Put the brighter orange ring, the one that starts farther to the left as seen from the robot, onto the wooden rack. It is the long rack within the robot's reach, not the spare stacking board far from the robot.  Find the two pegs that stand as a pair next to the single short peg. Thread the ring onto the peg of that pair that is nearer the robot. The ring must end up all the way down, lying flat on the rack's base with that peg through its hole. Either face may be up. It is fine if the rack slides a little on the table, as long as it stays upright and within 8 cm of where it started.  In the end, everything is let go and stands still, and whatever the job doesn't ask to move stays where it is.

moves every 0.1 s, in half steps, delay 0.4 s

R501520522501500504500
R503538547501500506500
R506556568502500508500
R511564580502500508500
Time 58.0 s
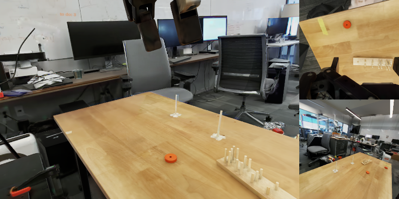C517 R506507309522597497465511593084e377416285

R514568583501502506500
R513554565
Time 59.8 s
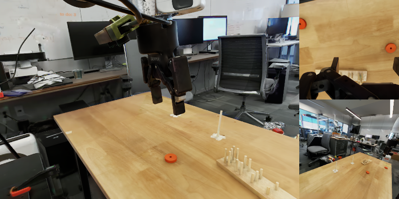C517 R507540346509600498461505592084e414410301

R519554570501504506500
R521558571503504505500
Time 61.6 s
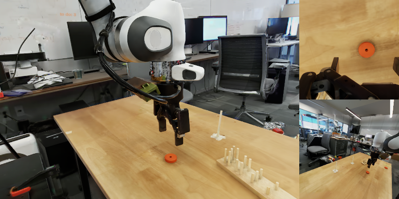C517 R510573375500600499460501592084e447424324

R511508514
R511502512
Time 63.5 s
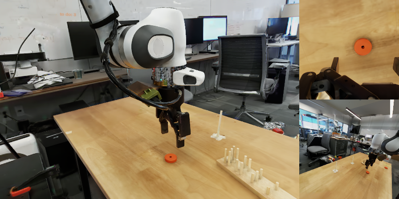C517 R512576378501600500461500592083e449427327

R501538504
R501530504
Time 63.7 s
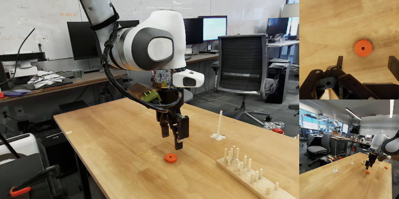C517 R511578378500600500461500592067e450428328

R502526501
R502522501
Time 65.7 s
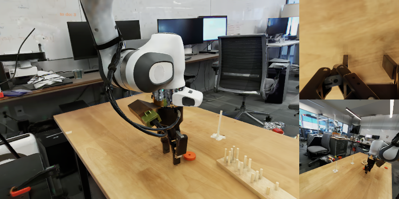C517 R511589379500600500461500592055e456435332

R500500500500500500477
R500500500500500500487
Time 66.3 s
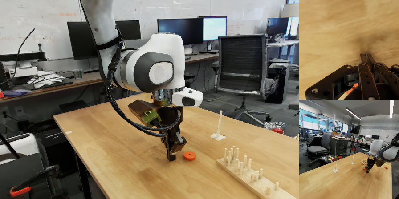C517 R511589379500600500461500592002e456435332

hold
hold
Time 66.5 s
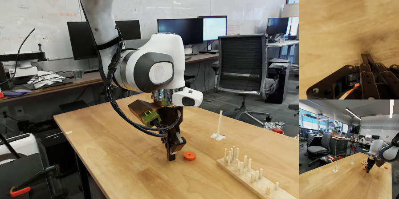C517 R511589379500600500461500592000e456435332

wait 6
R506476501500500500540
R515452501500500500540
R542430502500500500540
R562412500499500502540
R558424494497500505540
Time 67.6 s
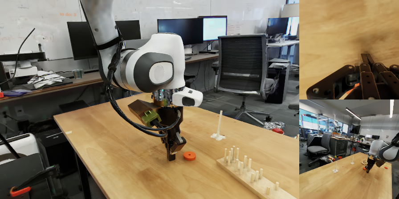C517 R511589379500600500461500592002e456435332

R545444491499498504540
R526468490499496506540
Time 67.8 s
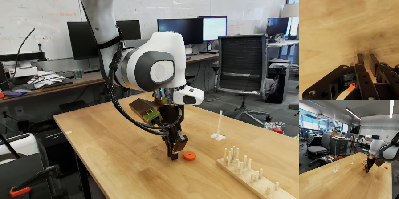C517 R513588380501600501461500592017e455434332

R510482491499494506534
R507488494499494506525
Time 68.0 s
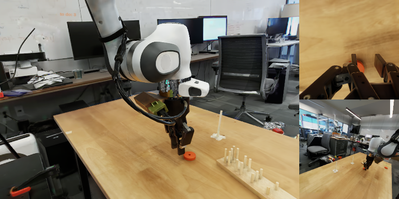C517 R518582381502600501463500593036e455433331

R507488496499494506516
R510490498499494506506
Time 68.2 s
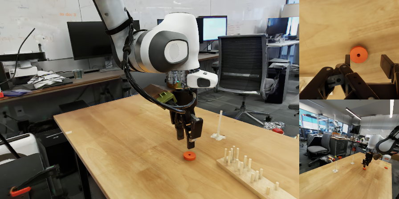C517 R523578381503600500463501593055e454432329

R507492496500494508500
R503494495500494508500
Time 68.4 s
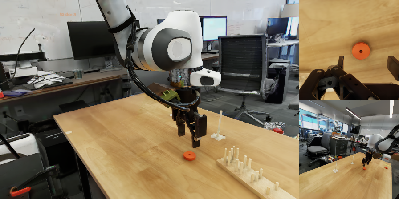C517 R524577380503600500463501593074e455432329

R499498494500496508500
R495498497500496508500
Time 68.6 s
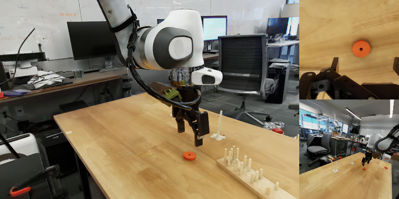C517 R525577380503600500463501593085e455432329

R491498498499496506500
R491498498499494506500
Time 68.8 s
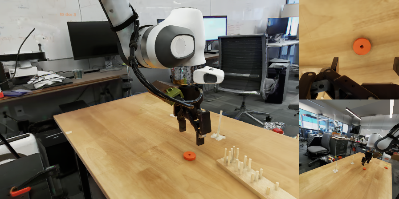C517 R526576380503600500463501593085e455432329

R492498500501496506500
R494496501
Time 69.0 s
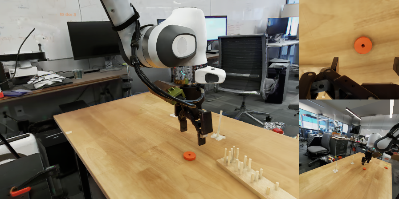C517 R527576380503600500463501593085e455432329

R496498501
hold
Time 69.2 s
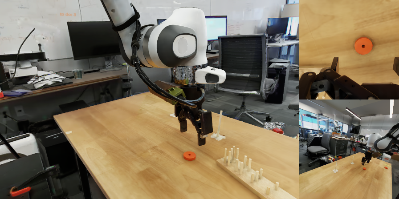C517 R527576380502600499463501593085e455432329

hold
hold
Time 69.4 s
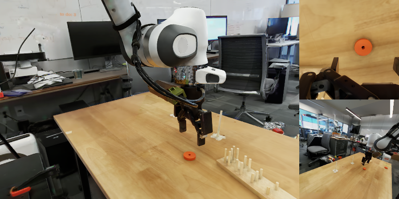C517 R526576380501600500462501592085e455432328

hold
hold
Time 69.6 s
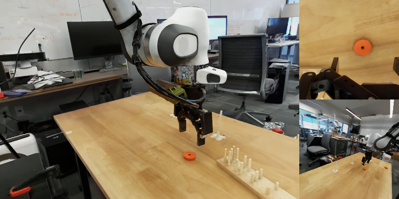C517 R526576380500600500461500592085e456432328

hold
hold
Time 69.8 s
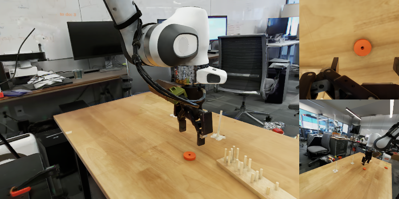C517 R526576380500600500461500592085e456432328

R498518500500500500472
R496536501500500500472
R496536501500500500474
R499544504500500498485
R506542507501500496495
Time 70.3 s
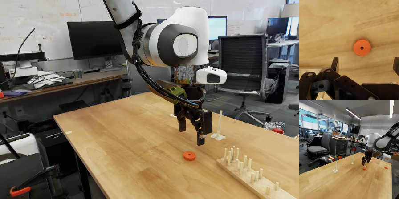C517 R526576380500600500461500592083e456432328

R511542510
R511536512
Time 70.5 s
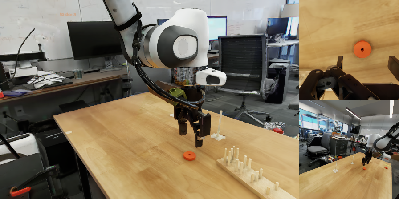C517 R525578380499600500461500592067e456433328

R513532511
R513528509
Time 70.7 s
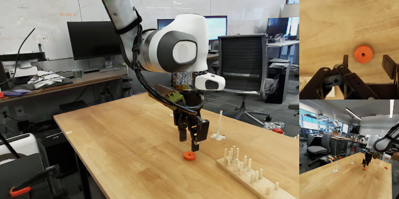C517 R524580379498600499461500592056e457434329

R514526509
R514524509
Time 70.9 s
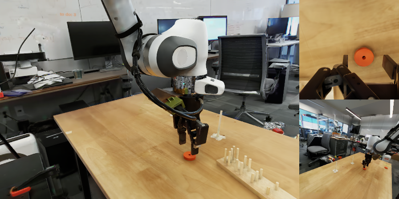C517 R524583379498600499461500592057e458436329

R514522509
R514522507
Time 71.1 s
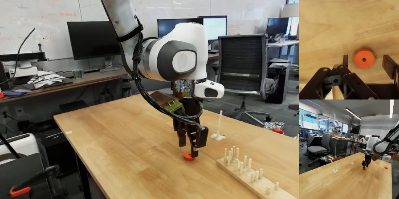C517 R524585379497600499461499592057e459437330

R514518507
R514514507501500494495
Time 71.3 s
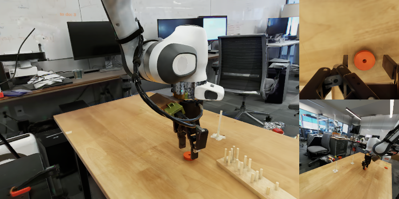C517 R524586379497600500461499592057e460438330

R514510507501500494495
R514506507501500494500
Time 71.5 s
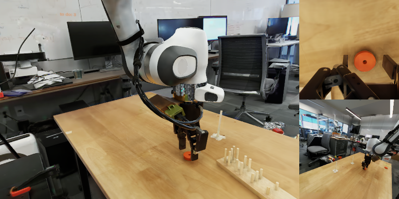C517 R524588379497600500461499592057e461438331

R514506505501500494500
R512506505501500494500
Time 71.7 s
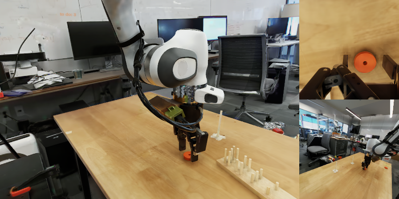C517 R524588379497600500461499592056e461439331

R509506504
R507506502
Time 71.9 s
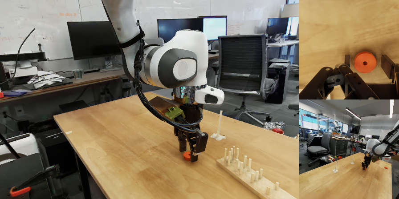C517 R524589380497600500461499592052e461439331

R504504501
hold
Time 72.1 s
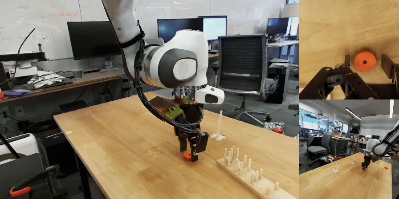C517 R524589380498600500461499592052e461439331

hold
R501498498500502500460
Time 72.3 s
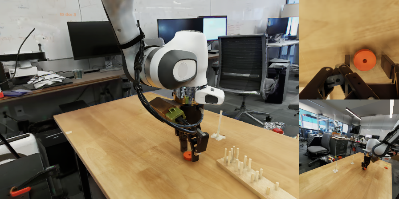C517 R525589380499600501461499592052e461440332

R500498498500502500460
R500498498500500500460
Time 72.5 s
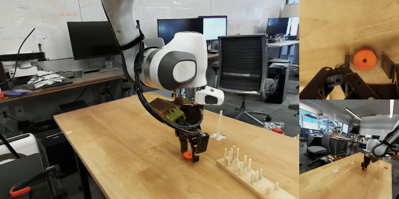C517 R525590381500600500460500592052e461440332

R498498499500500500462
R498498499500500500465
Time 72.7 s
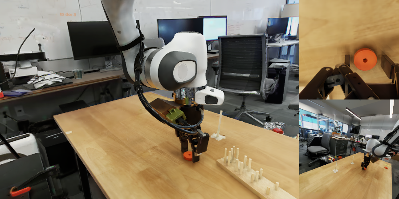C517 R525590380500600500461500592050e461440332

R498498499500500500465
R498498499500500500465
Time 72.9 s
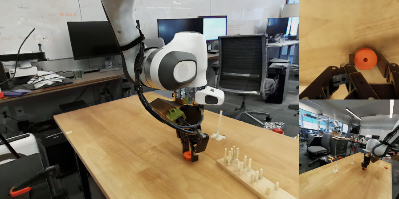C517 R525590380500600500461500592037e461440332

hold
hold
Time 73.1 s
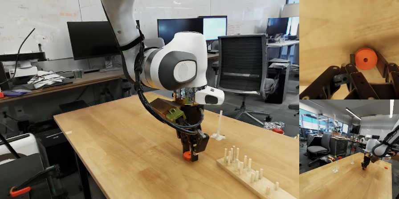C517 R526590380500600500461500592036e461440332

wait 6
R500472498
R501446496
R507410486499500502490
R508380473498500507490
R519388452498500509490
R530406435498498511490
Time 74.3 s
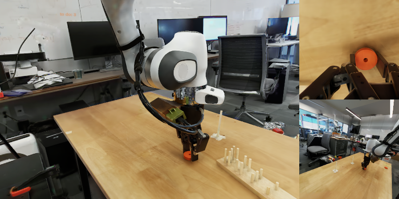C517 R526589381501600500461500592036e461440332

R529436433498496511490
R533464430501496512490
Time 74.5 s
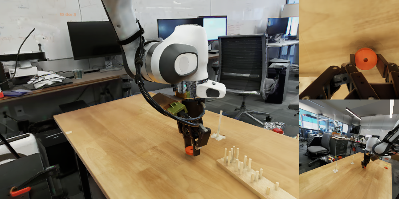C517 R528584381502600500461500592036e459437331

R538482433501496514490
R539490441501496514490
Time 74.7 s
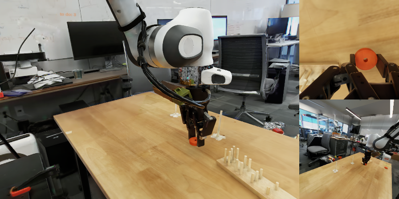C517 R531575378501600499463501593036e457433327

R550494441503494512490
R556498441503494512490
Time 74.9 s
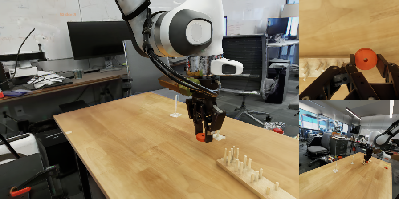C517 R534570372501600498463502593036e456431324

R555504446503494512490
R559510445503496514490
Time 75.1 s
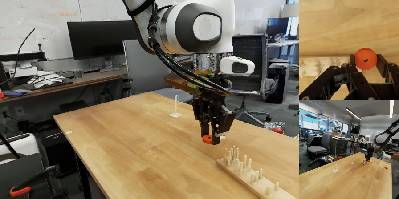C517 R537569366499600497463502593036e456430322

R563514444503496514490
R562516448503494512490
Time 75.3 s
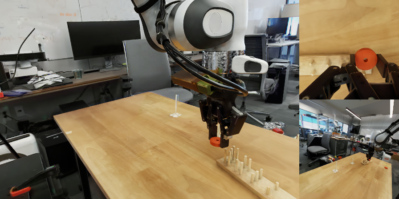C517 R540567360498600497463502593036e457430320

R557520455503494512490
R549524466503494512490
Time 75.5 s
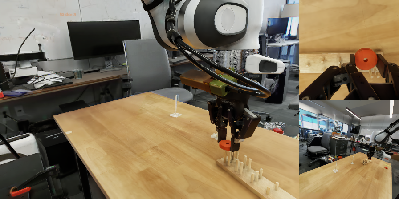C517 R544567355497600497463502593036e459431318

R540524476505494511490
R533522484505494511490
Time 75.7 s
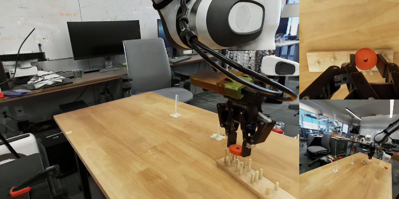C517 R548567349495600496463502593036e461432316

R526518490505496511490
R523516494504496509490
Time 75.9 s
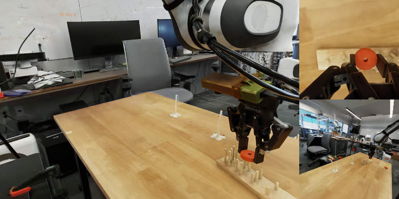C517 R552568344494600496463502593036e464434315

R520514497504496509490
R518514498504494509490
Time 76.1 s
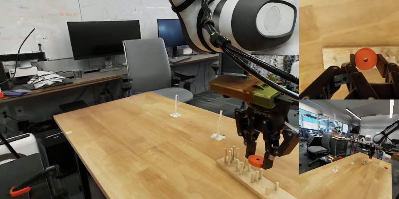C517 R555570341493600495463502593036e466436315

R518514496504494509490
R518514496506494509490
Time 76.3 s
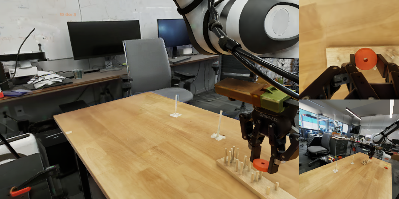C517 R556571340492600495463502593036e467438314

R516514496506496509490
R512512499506496509490
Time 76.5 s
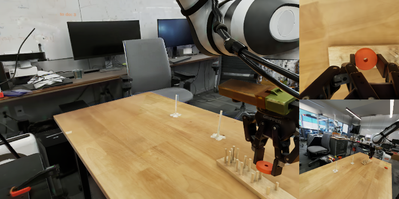C517 R557571339492600495463502593036e468439314

R507508504506496509490
R506506509506496509490
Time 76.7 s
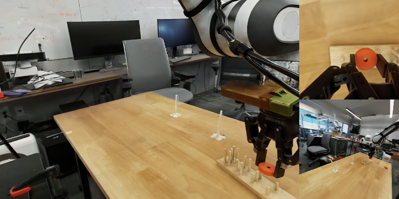C517 R558572338491599494463502593036e469440314

R505504511506494509490
R505504511506494507490
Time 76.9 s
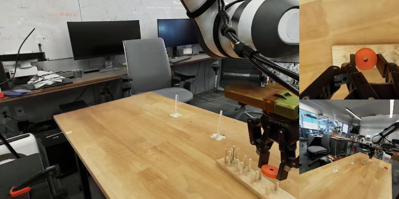C517 R559573337491599494463502593036e469440314

R503504512506494507490
R504506509505496505490
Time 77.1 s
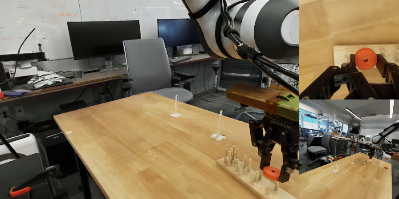C517 R560573336491599494463502593036e470441314

R503504505
R503504503
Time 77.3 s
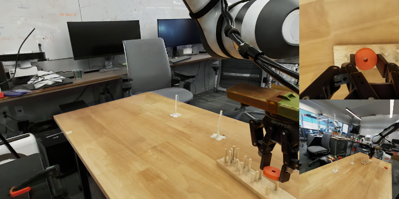C517 R560573336490599495463501593036e470441314

hold
hold
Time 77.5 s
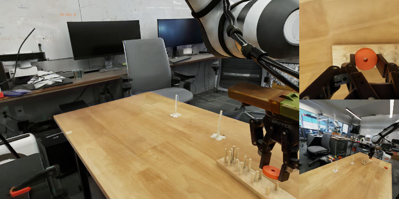C517 R560573337489599496462500592036e471442314

hold
R496496501
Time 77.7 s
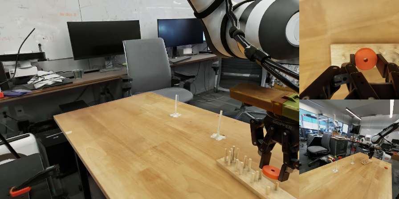C517 R560573338488599497461498592036e471443314

R496498501
R498498500
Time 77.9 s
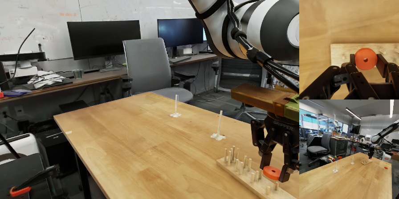C517 R560574338487599497461498592036e472443314

R498498499
R498498499
R498498499
R496508501
R497518503
R497522503
R497528503
R500530502
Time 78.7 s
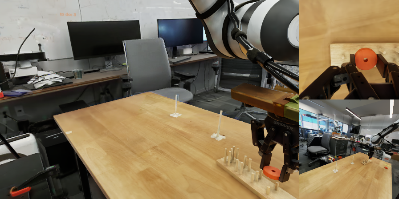C517 R560574338487599497461498592036e472443314

R502530501
R507526502
R509526502
